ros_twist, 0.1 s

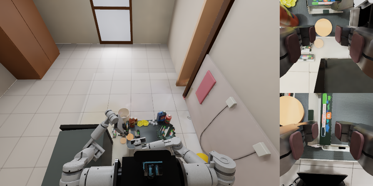R 460 27 58, 42 -7 -91, 8 -99 12, 50. L 491 180 197, 1 -28 -96, -100 -3 -1, 57. Camera -86 66 1549, 65 -3 -76, -3 -100 2

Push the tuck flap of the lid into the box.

right_twist: {linear: {x: 0.002, y: -0.010, z: 0.000}, angular: {x: 0.00, y: 0.00, z: 0.00}}
right_gripper: {position: 0.050}
left_twist: {linear: {x: 0.000, y: 0.000, z: 0.000}, angular: {x: 0.00, y: 0.00, z: 0.00}}
left_gripper: {position: 0.057}
